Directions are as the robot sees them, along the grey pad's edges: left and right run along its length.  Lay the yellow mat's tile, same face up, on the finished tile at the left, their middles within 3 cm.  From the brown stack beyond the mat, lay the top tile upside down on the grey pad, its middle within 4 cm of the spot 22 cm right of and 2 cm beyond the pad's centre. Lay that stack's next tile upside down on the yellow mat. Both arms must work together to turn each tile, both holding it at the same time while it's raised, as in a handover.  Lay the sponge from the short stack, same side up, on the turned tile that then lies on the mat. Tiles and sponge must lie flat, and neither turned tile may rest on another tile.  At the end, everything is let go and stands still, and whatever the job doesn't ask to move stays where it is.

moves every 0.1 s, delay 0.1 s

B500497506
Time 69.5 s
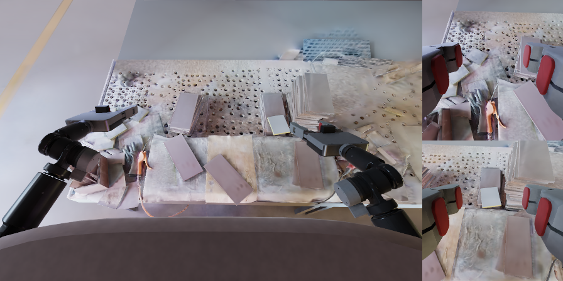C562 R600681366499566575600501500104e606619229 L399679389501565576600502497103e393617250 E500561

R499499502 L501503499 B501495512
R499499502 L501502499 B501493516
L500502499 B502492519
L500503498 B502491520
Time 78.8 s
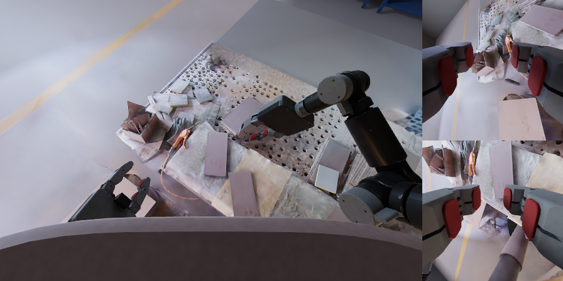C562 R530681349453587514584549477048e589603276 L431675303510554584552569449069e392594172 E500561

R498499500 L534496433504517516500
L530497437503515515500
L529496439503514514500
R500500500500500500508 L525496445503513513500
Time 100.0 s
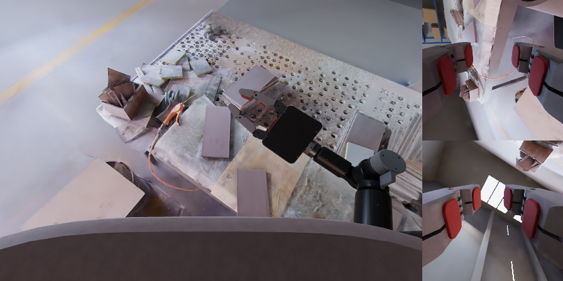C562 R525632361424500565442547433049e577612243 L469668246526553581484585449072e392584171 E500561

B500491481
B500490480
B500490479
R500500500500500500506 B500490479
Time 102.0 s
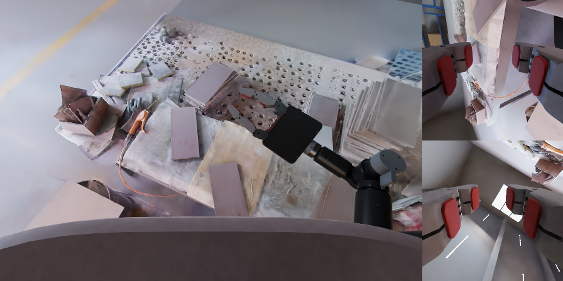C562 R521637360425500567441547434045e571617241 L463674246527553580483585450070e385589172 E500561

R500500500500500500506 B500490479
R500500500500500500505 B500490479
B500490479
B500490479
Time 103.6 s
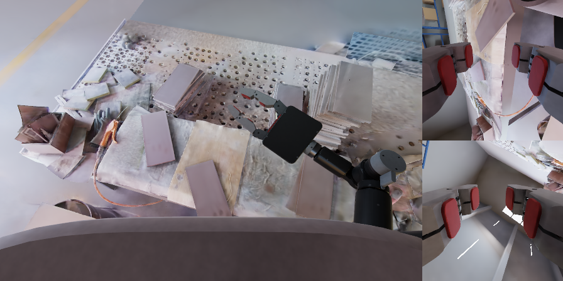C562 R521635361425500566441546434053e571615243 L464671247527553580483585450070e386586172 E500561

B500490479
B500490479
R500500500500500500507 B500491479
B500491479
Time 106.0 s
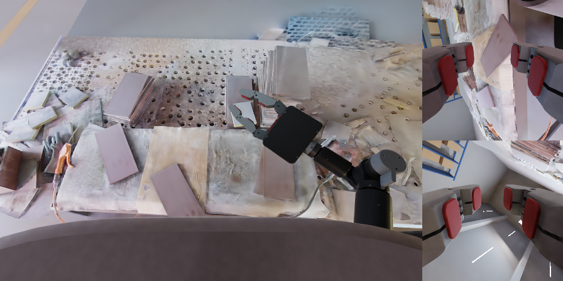C562 R517631357424500565442547433049e569612240 L462668242526553581484585449070e385583166 E500561

B500496490
B500498495
R500501500500500500505
R500501500500500500506
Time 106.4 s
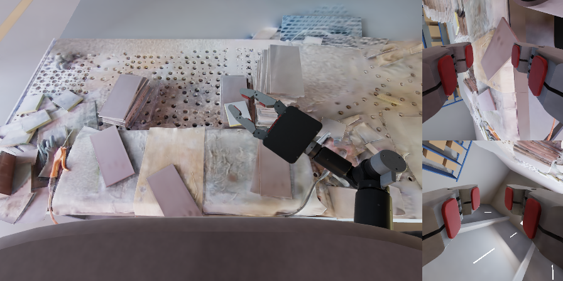C562 R520633360424500566442547433051e571614242 L463670245526553581484585450071e386585170 E500561

hold
hold
R500500500500500500508
hold
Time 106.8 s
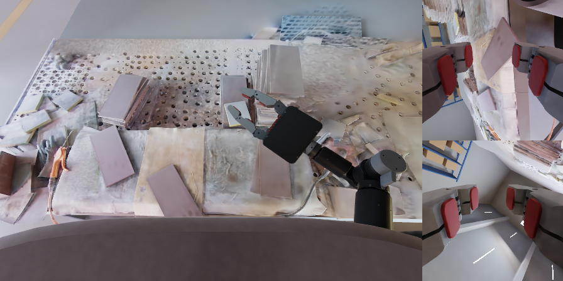C562 R520633360424500566442547433053e571614242 L463670245526553581484585450071e386585170 E500561

hold
R500500500500500500506
R500500500500500500505
hold
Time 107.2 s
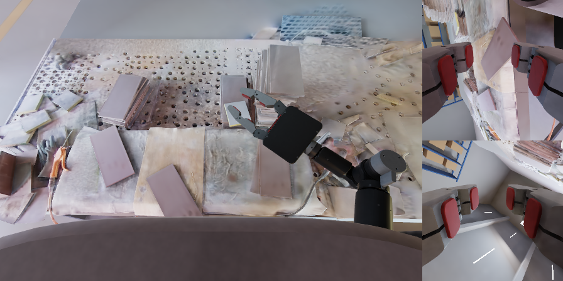C562 R520633360424500566442547433051e571614242 L463670245526553581484585450069e386585170 E500561

hold
R500500500500500500508
hold
hold
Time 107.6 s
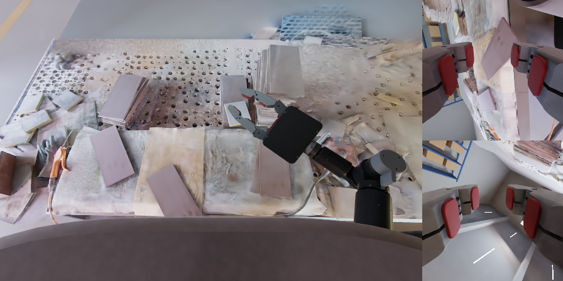C562 R520633360424500566442547433049e571614242 L463670245526553581484585450070e386585170 E500561

R500500500500500500505
R500501500500500500505
hold
hold
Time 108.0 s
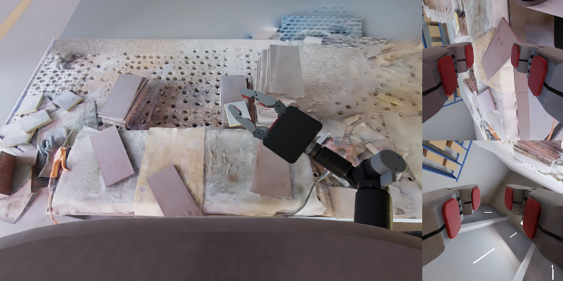C562 R520633360424500566442547433045e571614242 L463670245526553581484585450072e387586171 E500561

R501500500500501500509 L505516506
L509533512501502500500
L510540517e509537524
R500501500500500500506 L511543518501502500500e511539528
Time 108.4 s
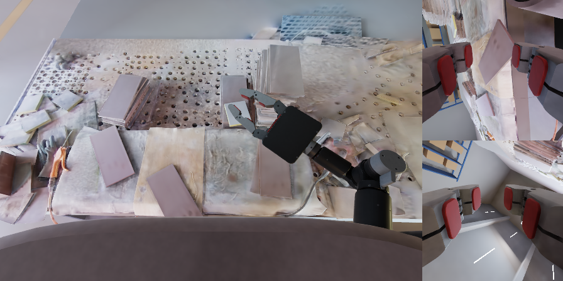C562 R519633360425499566442546433049e571613242 L466682249527553580482585450071e390593176 E500561

R500500500500500500505 L511542519501501500475
L506543518500500500478
L505531519
R500501500500500500508 L506520522501500500494
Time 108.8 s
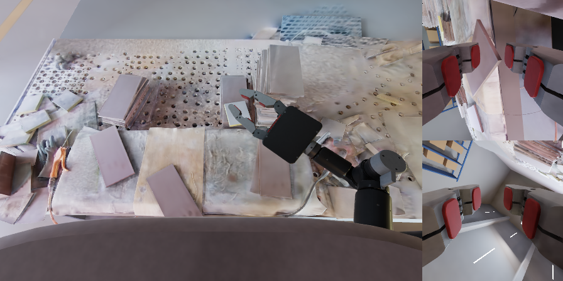C562 R519633360425500566442547433049e571613242 L470697255529553580482585450046e395605185 E500561

L508513523e506515518
L509508526500500501506e503512516
R500500500500500500505 L508502518500500500471
L504500511500500499472
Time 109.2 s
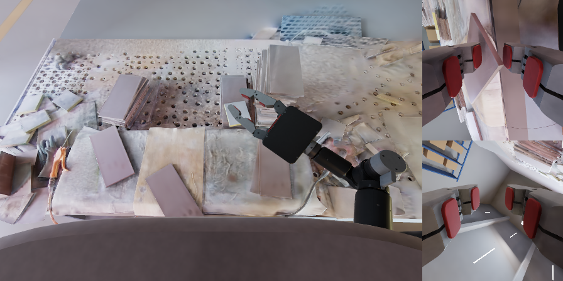C562 R519633361425500566442547433054e571613242 L473701266528552581481585452015e398610191 E500561

L501496506
L500493502
R500500500500500500508 L501494499502500500500
L500496500503500499500
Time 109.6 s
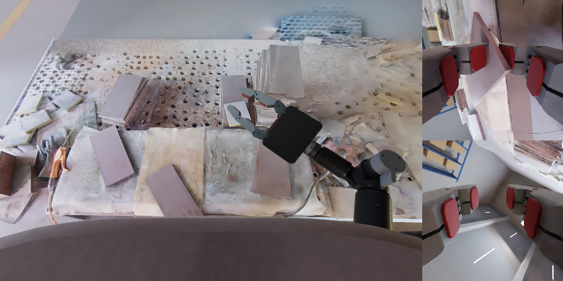C562 R519633361425500566442547433053e571613242 L473700266529552581482586452012e398610192 E500561

L501495501503500498500
R500501500500500500505 L501492502504500499500
L502478506506500498500
L504465509507500497500
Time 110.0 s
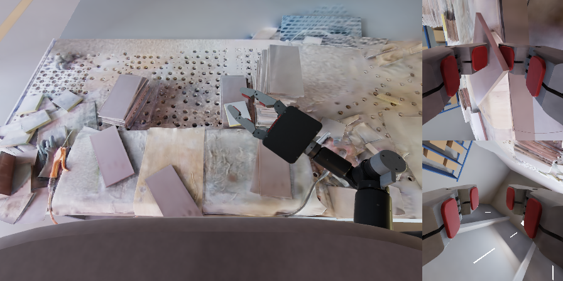C562 R520633361425500566442547433051e571613242 L473696267530547583484588456012e398611192 E500561

L505458510507500497500
R500500500500500500509 L505455512507500498500
L505454513507500498500
L505455513506500497500
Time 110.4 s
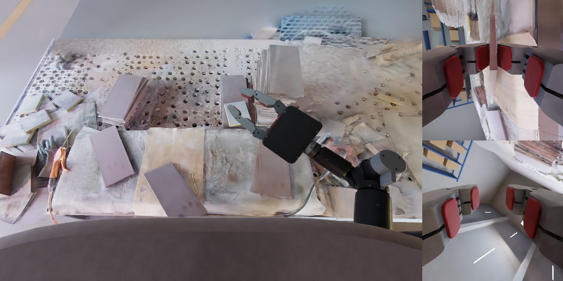C562 R520633361425500566442547433049e571613242 L475678273531536588488593466012e394609189 E500561

R500500500500500500505 L505455514506500498500
R500500500500500500505 L505456513505500498500
L504467510504500498500
L503477507503500499500
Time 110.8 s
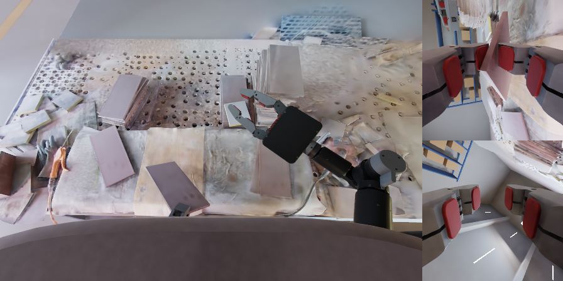C562 R520633361425500566442547433047e571613242 L477659279532527591491596474012e391606187 E500561

R500501500500500500507 L502490503
hold
hold
R501500500500500500505
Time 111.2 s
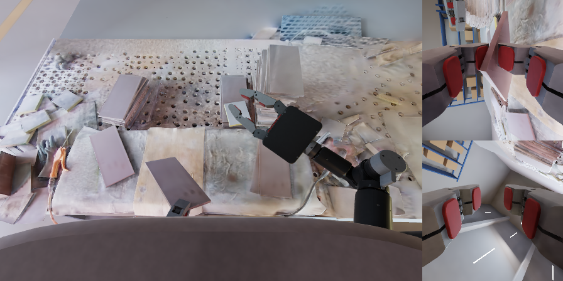C562 R520633361425500566442547434050e571613242 L478655280532526591492597476012e390606186 E500561

R501500500500500500506
hold
hold
R500500500500500500507
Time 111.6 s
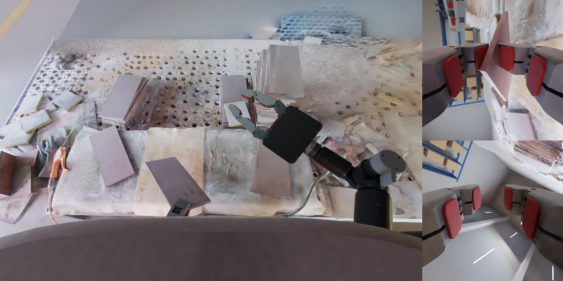C562 R520633361425500566442547434054e571613242 L478655280532526591491597476012e390606186 E500561

hold
hold
hold
R500500500500500500507
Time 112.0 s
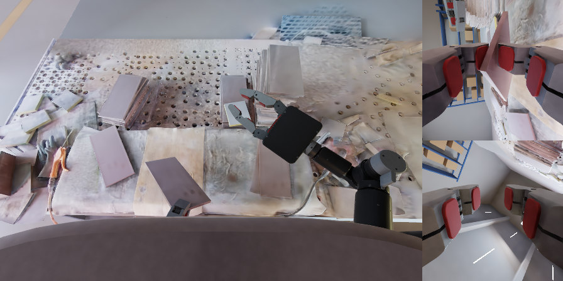C562 R520633361425500566442547434050e571613242 L478655280532526591491597476012e390606186 E500561

hold
hold
R500501500500500500507
hold
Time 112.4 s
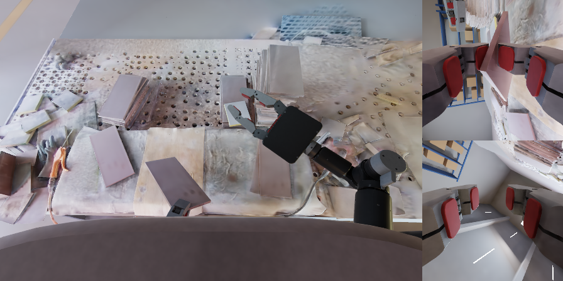C562 R520633361425500566442547434053e571613242 L478655280532526591491597476012e390606186 E500561

hold
hold
R500500500500500500506
hold
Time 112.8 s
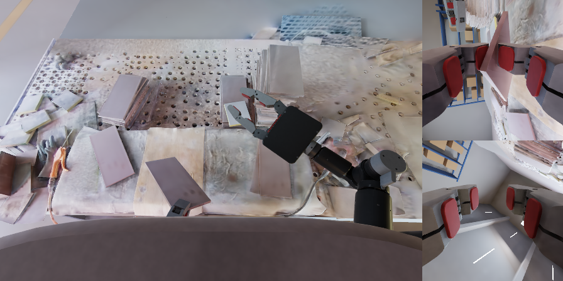C562 R520633361425500566442547434052e571613242 L478655280532526591491597476012e390606186 E500561

hold
R500500500500500500506
R500500500500500500505
hold
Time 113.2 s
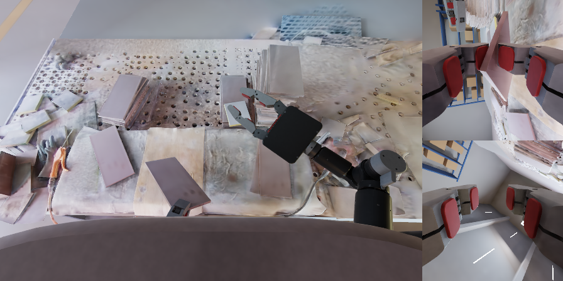C562 R520633361425500566442547434051e571613242 L478655280532526591491597476012e390606186 E500561

hold
R500500500500500500508
hold
hold
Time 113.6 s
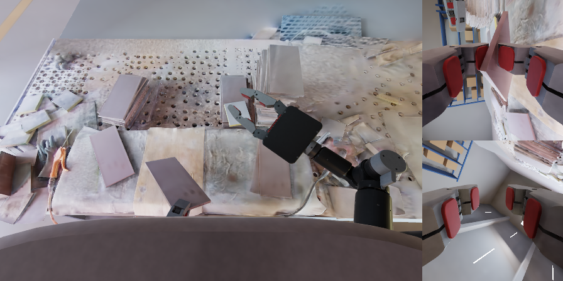C562 R520633361425500566442547434044e571613242 L478655280532526591491597476012e390606186 E500561

R500501500500500500506
R500500500500500500505
hold
hold
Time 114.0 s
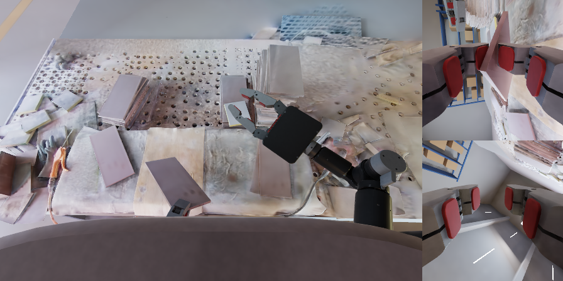C562 R520633361425500566442547434047e571613242 L478655280532526591491597476012e390606186 E500561

R500501500500500500507
hold
hold
hold
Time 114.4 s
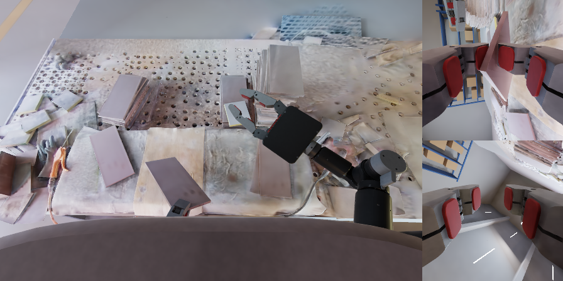C562 R520633361425500566442547433048e571613242 L478655280532526591491597476012e390606186 E500561

R500500500500500500506
hold
hold
R500500500500500500507
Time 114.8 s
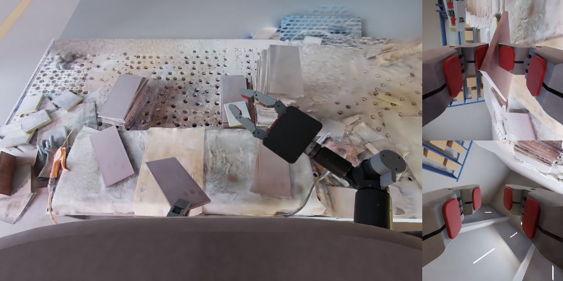C562 R520633361425500566442547433053e571613242 L478655280532526591491597476012e390606186 E500561

hold
hold
hold
R500500500500500500507
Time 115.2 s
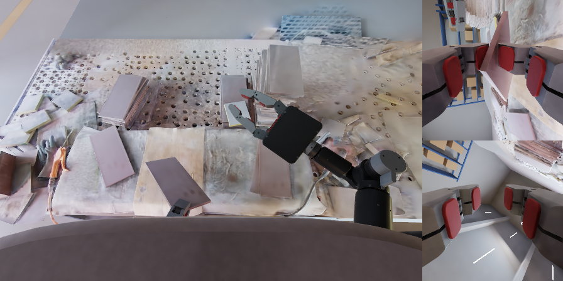C562 R520633361425500566442547433054e571613242 L478655280532526591491597476012e390606186 E500561

hold
hold
R500501500500500500507
hold
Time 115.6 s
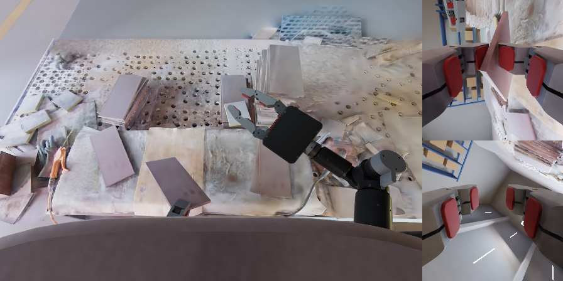C562 R520633361425500566442547433053e571613242 L478655280532526591491597476012e390606186 E500561

hold
hold
R500500500500500500507
hold
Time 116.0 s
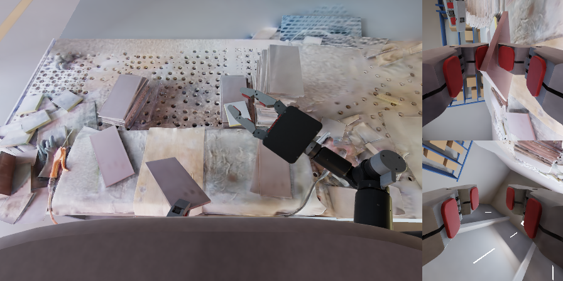C562 R520633361425500566442547433052e571613242 L478655280532526591491597476012e390606186 E500561

hold
R500500500500500500507
hold
hold
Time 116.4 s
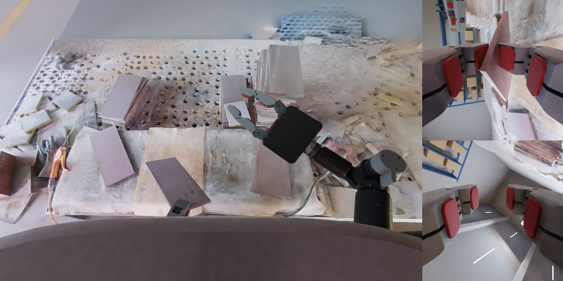C562 R520633361425500566442547433050e571613242 L478655280532526591491597476012e390606186 E500561

hold
R500500500500500500507
hold
hold
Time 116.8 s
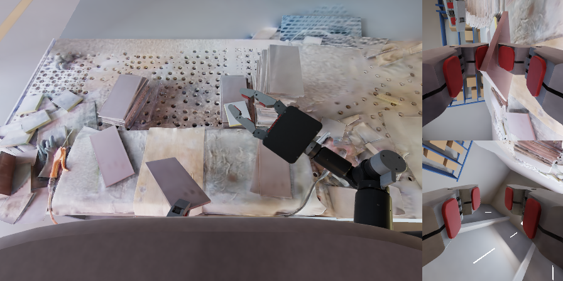C562 R520633361425500566442547433047e571613242 L478655280532526591491597476012e390606186 E500561

R500501500500500500508
hold
hold
R501500500500500500505
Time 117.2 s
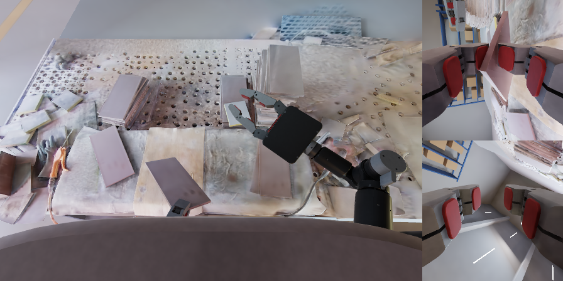C562 R520633361425500566442547433048e571613242 L478655280532526591491597476012e390606186 E500561

hold
hold
hold
R500501500500500500508 L474500512500503500500
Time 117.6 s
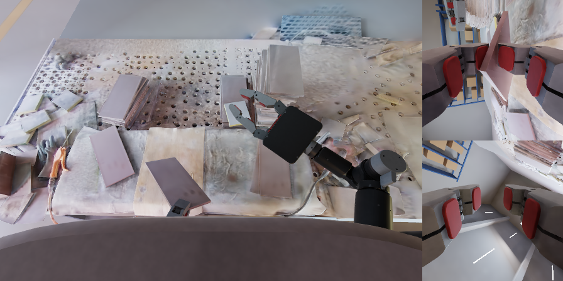C562 R520633361425500566442547433049e571614242 L478655280532526591491597476012e387605187 E500561

L448500523500505500500
L427499533501507500500
L419498537500509501500e407468550
R501500500500500500507 L414500537500510502500e412452568
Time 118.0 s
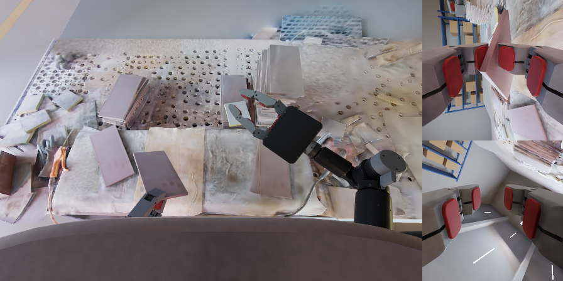C562 R520633361425500566442547433050e571614242 L455655290540526588491597476012e362600199 E500561

L410500539501510502500
L416500538500510501500
R500500500500500500506 L420498538501510502500
L435501529500509502500
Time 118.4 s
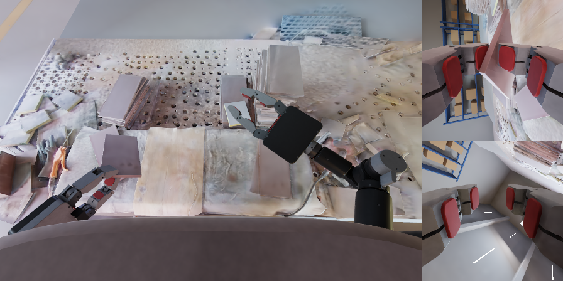C562 R520633361425500566442547433053e571614242 L416654307551526582488597477012e335578230 E500561

L446499525501508502500
L466503514501505502500
R500500500500500500507 L484503507500502501500
L493515503
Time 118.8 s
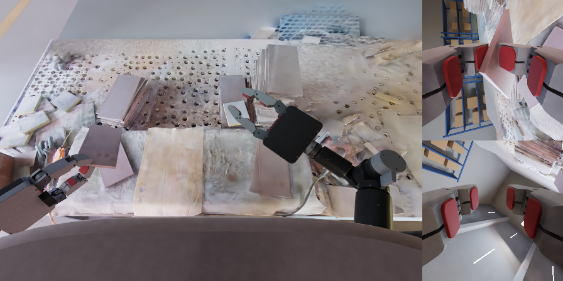C562 R520633361425500566442547433053e571614242 L397655315557527578485596478012e333570244 E500561

L498527500
R500500500500500500506 L497527502500499500500
R499500500 L495531499
R499501500 L492532492498500503500
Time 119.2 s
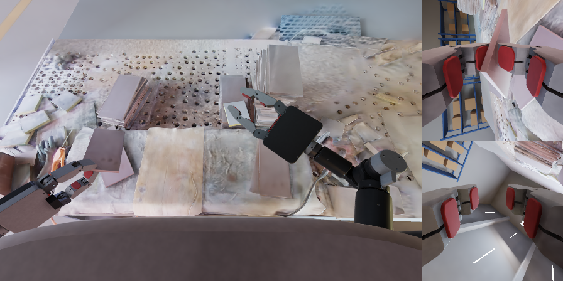C562 R520633361424500565442547433047e571614242 L395667315558528577483596477012e335578235 E500561

L488533486496499504500e506515500
R500500500500500500508 L488533486495499503500
L491532489494500503500
L494531492494500504500
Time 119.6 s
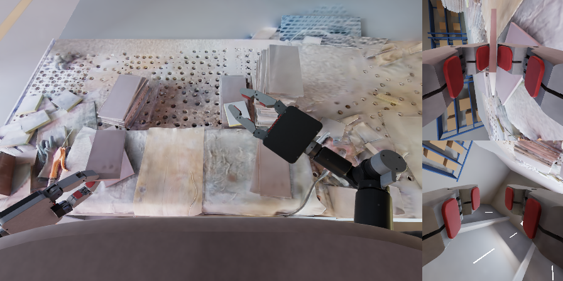C562 R520633361425500566442547433044e571614242 L390682309556537575477593471012e337584234 E500561

R500500500500500500508 L495531494494500504500
L497520496493500505540e496492515
L498510499492499506540e489477521
L500505495489500507511
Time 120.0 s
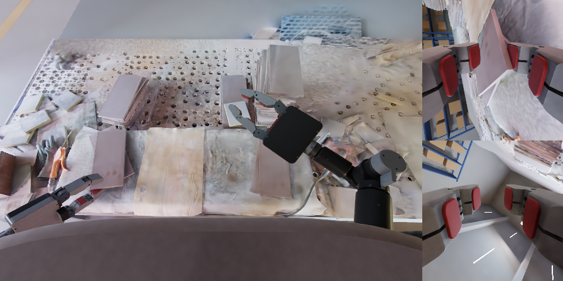C562 R520633361425500566442547433047e571614242 L389691307553547571471588462046e337582238 E500561

R500500500500500500506 L501497498489501507500
L498500495490501507500
L498500495492500506500
R500500500500500500507 L490501488493499504500
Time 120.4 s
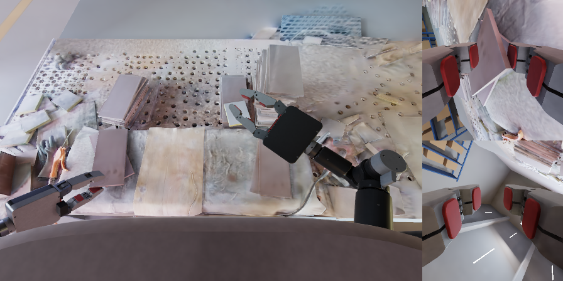C562 R520633361425500566442547433053e571614242 L389690307546563563462578450051e333568249 E500561

L486502480494500503500
L485504479496500503500
L487503482498500502500
R500501500500500500508 L492491489
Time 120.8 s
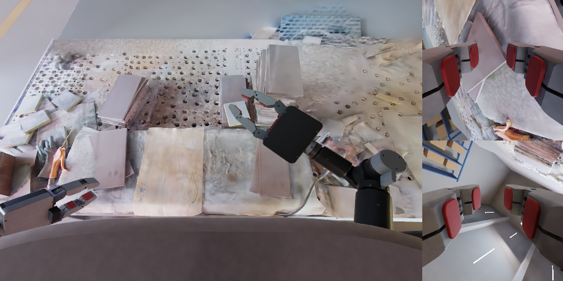C562 R520633361425500566442547433050e571614242 L384691300544568559459573446051e334562254 E500561

L497479496
L499477499499500500528
R500500500500500500508 L501476502499499500529e513484530
L511481521499498500508e515483530
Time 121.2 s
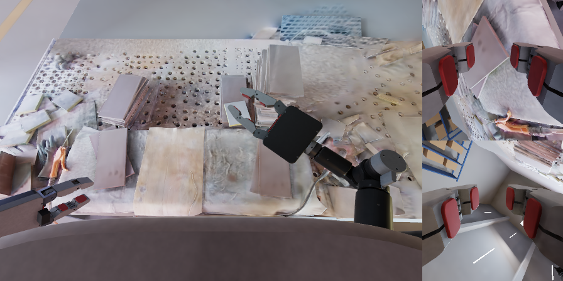C562 R520633361425500566442547433054e571614242 L382681298543569558459573445077e337556262 E500561

L521487537499497500500
L531486561500495500500
R500500500500500500507 L539486577500493500500
L548484589501492499500
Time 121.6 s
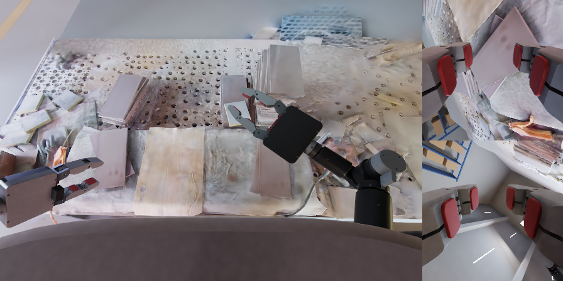C562 R520633361425500566442547433053e571614242 L395676323538570561463572441076e343548272 E500561

L551483598502492499500
L552485597501492499500
R501501500500500500507 L556486596501492498500
L548496577499494499500
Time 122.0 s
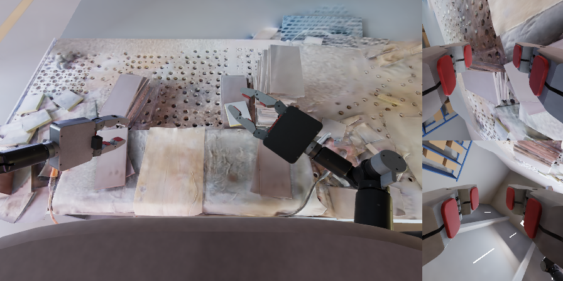C562 R520633361425500566442547433050e571614242 L414671364530569566471572437077e356546284 E500561

L543492572501495499500e551505529
R500500500500500500507 L529494551501496500500
L521497532
L511500513
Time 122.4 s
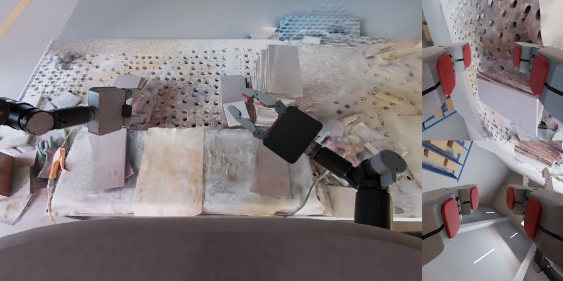C562 R520633361425500566442547433050e571614242 L427669385527569567474572436075e374546294 E500561

L503502501
R500500500500500500507
hold
hold
